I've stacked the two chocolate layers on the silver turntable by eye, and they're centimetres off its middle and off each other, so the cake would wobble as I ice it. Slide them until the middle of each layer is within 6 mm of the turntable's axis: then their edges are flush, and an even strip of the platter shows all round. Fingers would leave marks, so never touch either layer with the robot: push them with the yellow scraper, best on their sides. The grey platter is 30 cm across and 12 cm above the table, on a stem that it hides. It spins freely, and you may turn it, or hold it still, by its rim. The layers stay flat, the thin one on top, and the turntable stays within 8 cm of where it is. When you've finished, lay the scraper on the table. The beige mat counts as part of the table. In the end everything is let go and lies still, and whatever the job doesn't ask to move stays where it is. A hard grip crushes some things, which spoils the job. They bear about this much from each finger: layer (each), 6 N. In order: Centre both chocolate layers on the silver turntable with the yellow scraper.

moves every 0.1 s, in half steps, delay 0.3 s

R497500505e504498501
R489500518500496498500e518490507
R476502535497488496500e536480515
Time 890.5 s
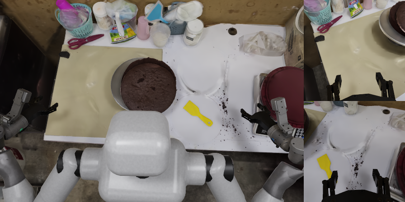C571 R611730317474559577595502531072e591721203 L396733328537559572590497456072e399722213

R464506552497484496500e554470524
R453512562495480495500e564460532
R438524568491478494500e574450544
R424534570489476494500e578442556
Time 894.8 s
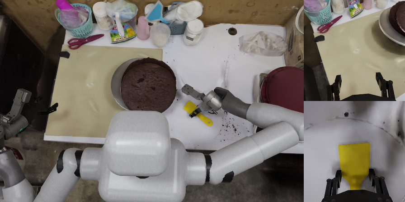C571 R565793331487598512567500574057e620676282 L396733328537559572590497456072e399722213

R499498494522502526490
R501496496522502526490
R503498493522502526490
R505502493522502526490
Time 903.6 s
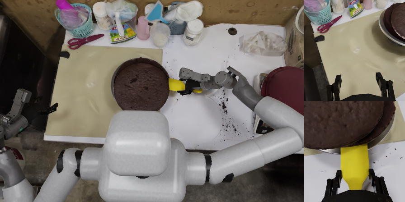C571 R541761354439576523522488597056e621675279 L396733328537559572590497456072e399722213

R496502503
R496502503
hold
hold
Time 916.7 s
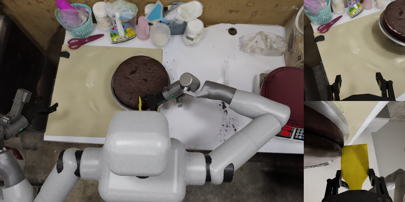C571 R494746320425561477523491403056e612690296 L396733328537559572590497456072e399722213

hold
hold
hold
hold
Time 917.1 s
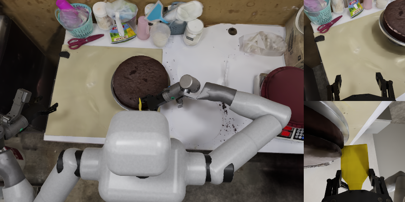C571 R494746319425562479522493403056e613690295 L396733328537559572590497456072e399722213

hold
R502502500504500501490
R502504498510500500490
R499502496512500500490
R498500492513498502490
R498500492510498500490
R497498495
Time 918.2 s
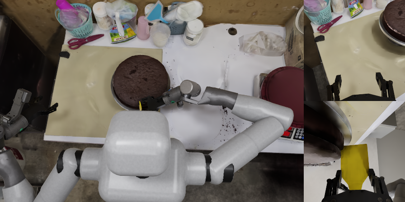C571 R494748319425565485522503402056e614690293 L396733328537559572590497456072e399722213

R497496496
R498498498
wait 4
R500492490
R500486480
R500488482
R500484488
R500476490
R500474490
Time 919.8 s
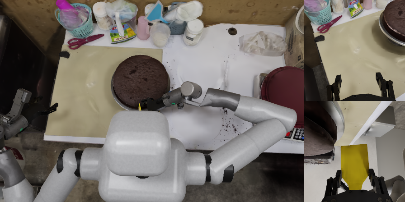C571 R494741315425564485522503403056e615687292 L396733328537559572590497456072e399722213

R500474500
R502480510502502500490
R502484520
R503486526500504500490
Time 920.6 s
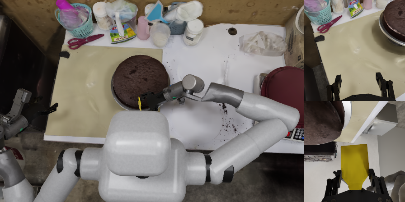C571 R494732320425565488520505402056e615684292 L396733328537559572590497456072e399722213

R501492526500504500490
R500494529500506500490
R500496529502506500490
R500496531502506500490
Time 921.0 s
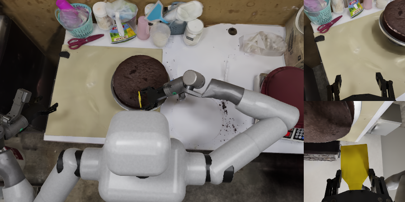C571 R494730324424565490518506402056e614683293 L396733328537559572590497456072e399722213

R500496531502506500490
R500496531502506500490
R500498531502506500490
R500498522
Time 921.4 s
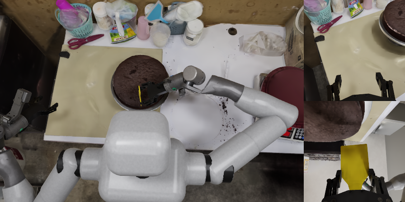C571 R494729330424565494514507401056e614683295 L396733328537559572590497456072e399722213

R500500522502504500490
R501500526
R502498530502504500490
R500498531502506500490
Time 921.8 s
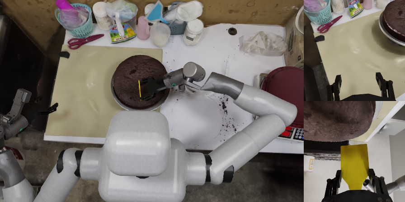C571 R494728335424565497511508401056e613683296 L396733328537559572590497456072e399722213

R500498531502506500490
R500500531
R502500532502504500490
R500498531502506500490
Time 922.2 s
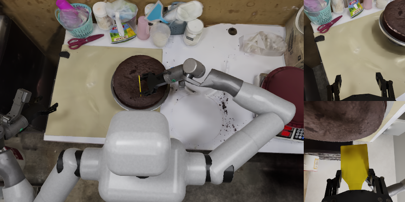C571 R494727341424565500508510401056e611683297 L396733328537559572590497456072e399722213

R500500518
R500500518
R501500524502504500490
R500500531
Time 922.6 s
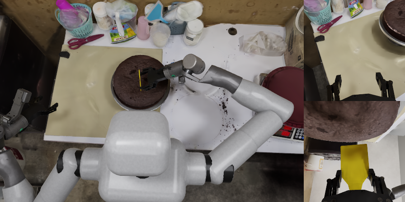C571 R494727347424565503505511401056e610683299 L396733328537559572590497456072e399722213

R500502531502506500490
R500502531
R502502528502506500490
R502502528
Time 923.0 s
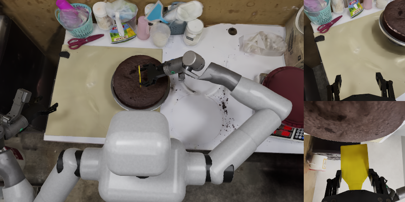C571 R494727352424565506502512401056e609682301 L396733328537559572590497456072e399722213

R500502529502504500490
R500502518
R500502518500504500490
R501502524
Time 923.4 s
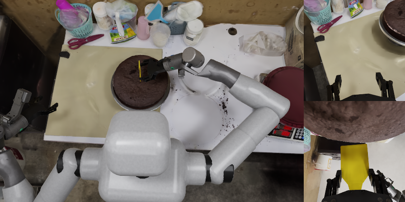C571 R494726359424565510499514401056e607682302 L396733328537559572590497456072e399722213

R500504531502506500490
R500504531
R500504529502504498490
R502504528500506498490
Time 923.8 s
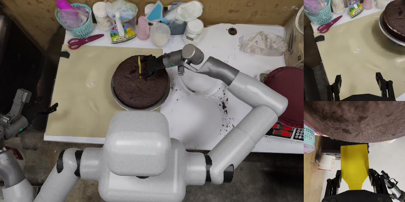C571 R494726363424564512497515401056e606682304 L396733328537559572590497456072e399722213

R502504528500506500490
R502504528502504500490
R500504529502504500490
R500506529500506500490
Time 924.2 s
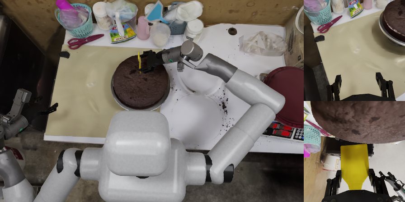C571 R494726369425565516493516402056e604682306 L396733328537559572590497456072e399722213

R500504531
R500506529502504500490
R500506529502504500490
R500506529502506500490
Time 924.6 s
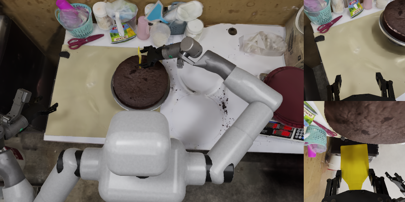C571 R494726375426564519490517402056e602682308 L396733328537559572590497456072e399722213

R500506529
R500506529500504498490
R502506518
R502506518500504500490
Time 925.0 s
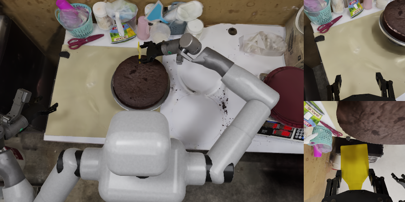C571 R493726382426564523487519403056e599682310 L396733328537559572590497456072e399722213

R501506524502504500490
R500506529502504500490
R500506529500506500490
R502506528500506498490
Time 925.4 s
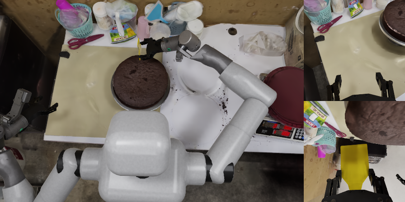C571 R493726386427564525485520403056e597683311 L396733328537559572590497456072e399722213

R502506528500504498490
R502506530502504500490
R500504522
R502512520
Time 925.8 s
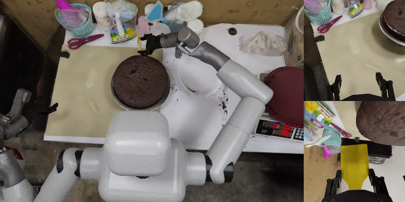C571 R493726391428564528481521404056e595683313 L396733328537559572590497456072e399722213

R502518522
R503522526
R501520526
R501520526
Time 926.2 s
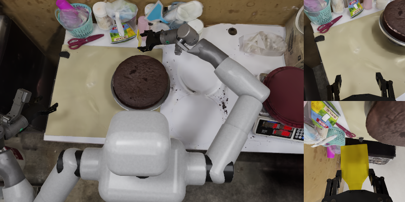C571 R494727397428563530480522405056e591683315 L396733328537559572590497456072e399722213

R503520524
R502520522
R503516514
R501520504
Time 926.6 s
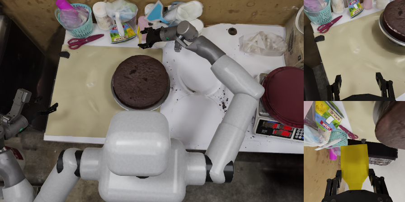C571 R494729402428563530480522405056e588684317 L396733328537559572590497456072e399722213

R502524500
R502528500
R502524500
R500522500
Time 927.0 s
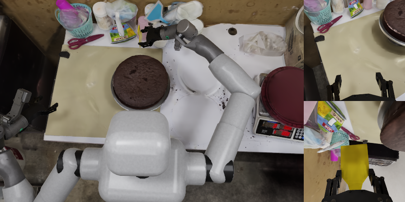C571 R494731404428563529480522404056e586685318 L396733328537559572590497456072e399722213

R500522500
R502520500
R502520500
R502514500
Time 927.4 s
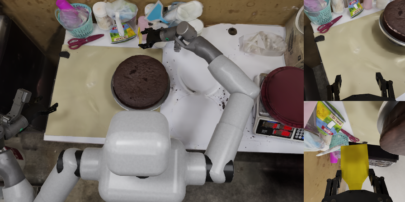C571 R494735405428563529480522404056e586686318 L396733328537559572590497456072e399722213

R500514498
R500514498
R501516496
R501516496
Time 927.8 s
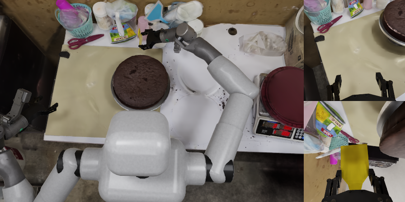C571 R494737405428563529480522404056e585687318 L396733328537559572590497456072e399722213

R502514498
R502514498
R502512498
R502514498
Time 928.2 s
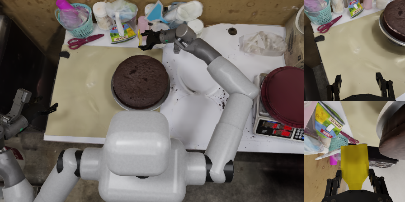C571 R494738405428563529480522404056e585688318 L396733328537559572590497456072e399722213

R502514498
R502514498
R502512498
R502512498
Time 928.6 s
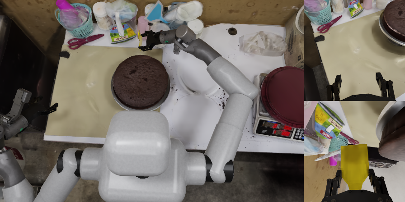C571 R494739405428563529480522404056e585688318 L396733328537559572590497456072e399722213

R502514498
R502512498
R502510498
R502508498
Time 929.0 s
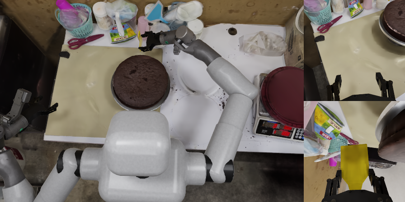C571 R494740404428563529480522404056e585689318 L396733328537559572590497456072e399722213

R502508498
R500504498
hold
hold
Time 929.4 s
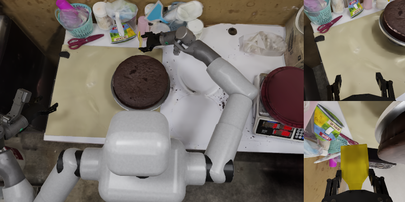C571 R494742404428563529480522404056e585689318 L396733328537559572590497456072e399722213

R501502494
R500502490
R502500487
R500500488
R500500490
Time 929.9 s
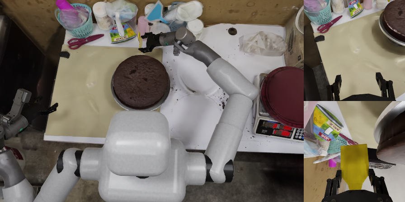C571 R494742403428563529480522404056e586689318 L396733328537559572590497456072e399722213

R498500492
R501498494
R501498494
R501498494
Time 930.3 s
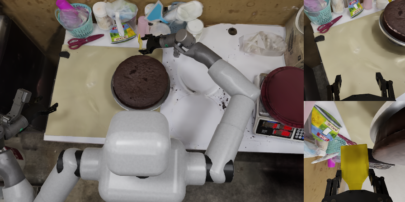C571 R494742401428563529480522404056e588689317 L396733328537559572590497456072e399722213

R498498492
R498498492
R499498494
R499498494
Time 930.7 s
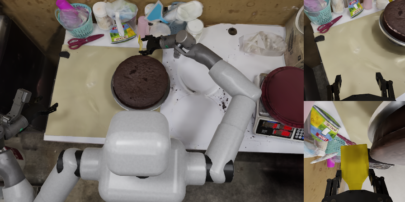C571 R494742400429563529480522404056e589689316 L396733328537559572590497456072e399722213

R499498494
R499498494
R499498496
R499496494
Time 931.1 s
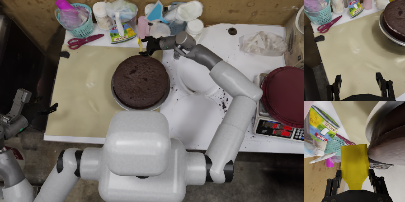C571 R494742399429564529480522404056e590689316 L396733328537559572590497456072e399722213

R501496494
R499498494
R497498496
R498498498
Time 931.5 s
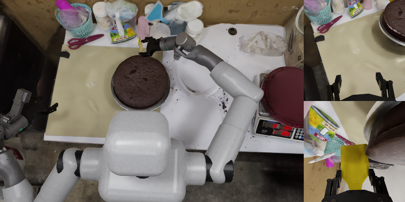C571 R494742398429564530480522405056e590689315 L396733328537559572590497456072e399722213

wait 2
R497498496
R499500494
R499500494
R499500496
hold
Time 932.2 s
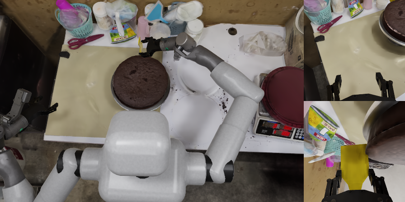C571 R494742397428563529480522404056e591689315 L396733328537559572590497456072e399722213

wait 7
R502476510e495484503
R501426526e486456511
R501404535e480446512
R504436530e489466506
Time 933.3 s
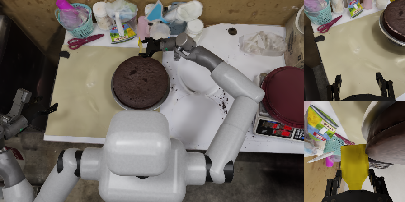C571 R494741397428563529480521404056e591688315 L396733328537559572590497456072e399722213

R507482515
R505498507
R504498507
R501498506
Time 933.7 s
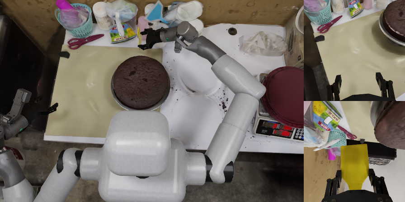C571 R494729400428563528481521404056e589682317 L396733328537559572590497456072e399722213

hold
hold
hold
hold
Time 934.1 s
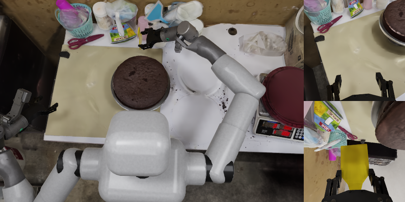C571 R494729401428563529480521404056e589682317 L396733328537559572590497456072e399722213

R500498500e502500500
R502498498498502502490e504500497
R501498496495504505490e505500497
R502500491493504507490e509500494
R502502489492504510490e511500494
R504500489490506512490e515500491
R506500489489506515490e516502491
R507498486487508517490e518502488
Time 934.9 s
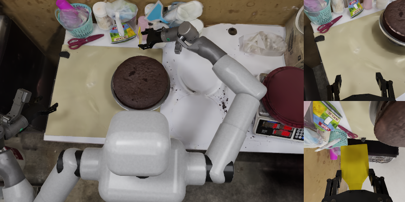C571 R494729400426561529477517404056e590682316 L396733328537559572590497456072e399722213

R509500486483510518490e520502488
R511500485482512520490e522504485
R514500489480514522490e524504485
R518502488478516523490e525504483
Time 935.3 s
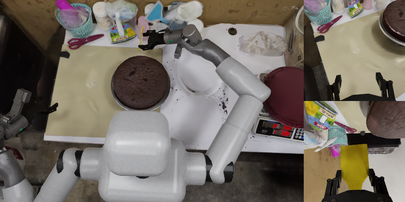C571 R495728398421555528470506405056e593682314 L396733328537559572590497456072e399722213

R523502491476518525490e527504480
R525502493475520526490e528504478
R532504496473522526490e528504478
R534504497473524528490e530504476
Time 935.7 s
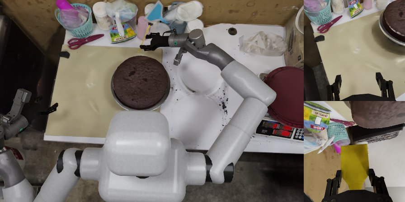C571 R498726396415544530460483410056e598682310 L396733328537559572590497456072e399722213

R541508500471526528490e529504474
R545512501467528529490e529504472
R552514504467530527490e529504472
R558520505465532527490e529504470
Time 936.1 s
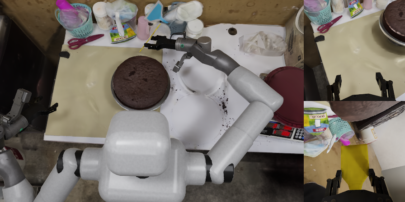C571 R504726396413534536452461422056e603683307 L396733328537559572590497456072e399722213

R562524506463534530490e528504468
R568532505461536528490e528504466
R572540502461536528490e528504466
R575544497459538529490e527504464
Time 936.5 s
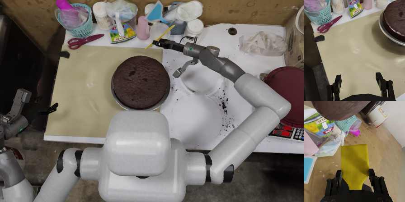C571 R514728398416526548448433446056e609683301 L396733328537559572590497456072e399722213

R578554492456538527490e527502462
R579556488456538527490e525502462
R582562483456540527490e523502463
R580568474456540527490e523502461
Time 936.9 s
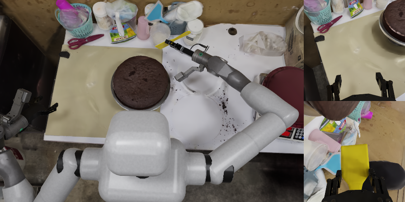C571 R529735399426525562455412483056e614684294 L396733328537559572590497456072e399722213

R577572466455538527490e521504461
R571574459455538527490e519504462
R568576452455536527490e519502462
R562576443455536529490e517502462
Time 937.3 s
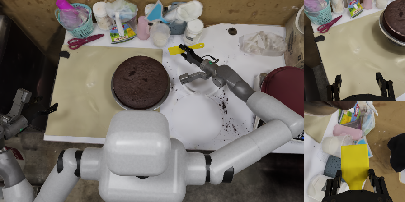C571 R545747396440533573475406523056e618684287 L396733328537559572590497456072e399722213

R557574440455536529490e515502462
R548572433456534527490e513502463
R541568429458532527490e513502463
R532564426459530529490e511502463
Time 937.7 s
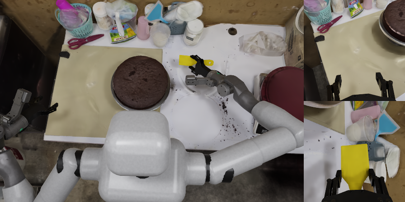C571 R559762387451546574505417555056e622685279 L396733328537559572590497456072e399722213

R526558425461530528490e509500465
R520552427462528526490e508500468
R514546428464526526490e508500468
R509538433468524525490e506500470
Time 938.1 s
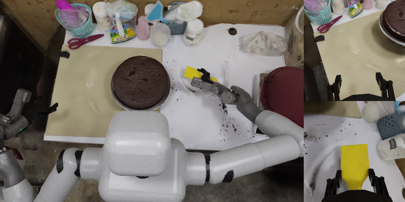C571 R567775373457559569535440572056e624685272 L396733328537559572590497456072e399722213

R503534434470522524490e505500473
R500530439472522522490e505500475
R498522447476520521490e504500477
R494518452479516518490e504500479
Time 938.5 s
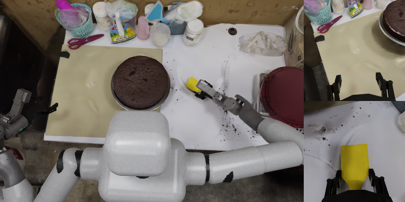C571 R570784360458567561557467575056e625685266 L396733328537559572590497456072e399722213

R496516458483514516490e502500481
R495512464484512513490e501500484
R494510471488510511490e502500487
R496506478491508508490e500500492
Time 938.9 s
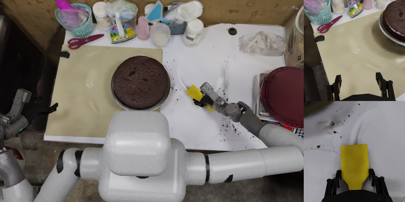C571 R569788350456570556570488570056e626685262 L396733328537559572590497456072e399722213

R497504484495504505490e501500494
R499500494e501500496
hold
hold
